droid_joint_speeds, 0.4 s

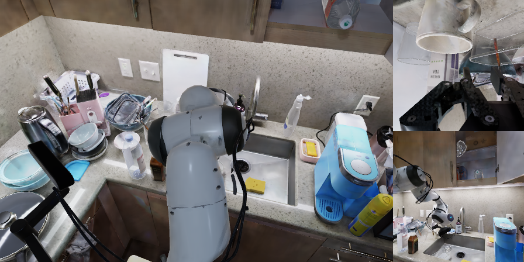R joints 29 46 -18 -97 108 128 -137, 706 299 145, 36 79 -50, -92 38 -8, 31. Camera -107 -10 977, 67 23 -70, 33 -95 0

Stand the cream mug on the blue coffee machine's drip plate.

[-0.01, 0.07, 0.02, 0.08, 0.03, -0.01, -0.03, 0.64]
